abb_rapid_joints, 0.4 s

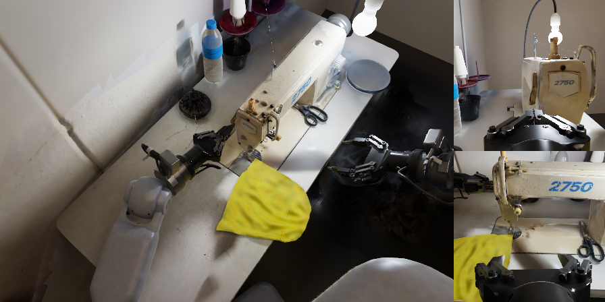R joints -131 52 109 122 50 -33 -52, 303 -445 141, 76 32 -56, 39 -92 0, 88. L joints 17 -79 21 -85 -38 19 27, 525 -278 145, 23 -97 -8, -97 -23 0, 0. Camera 131 13 852, 41 -28 -87, -56 -83 0
T_ROB_R: MoveAbsJ [-130.8,51.8,109.2,122.2,50.1,-32.9,-52.0], vmax, fine, tool0;
T_ROB_R: g_MoveTo 87.8;
T_ROB_L: MoveAbsJ [17.3,-79.3,21.2,-85.1,-37.8,18.6,26.7], vmax, fine, tool0;
T_ROB_L: g_MoveTo 0.0;

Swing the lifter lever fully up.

T_ROB_L: MoveAbsJ [14.5,-77.8,23.4,-86.2,-41.5,19.1,24.3], vmax, fine, tool0;
